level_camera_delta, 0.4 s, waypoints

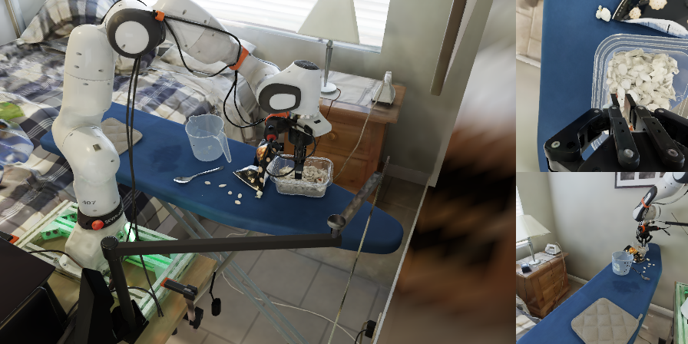R 124 845 1089, -1 100 -6, 12 6 99, 15. Camera 914, 0 61 79, 100 0 0

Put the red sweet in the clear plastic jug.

R496527498501504500501
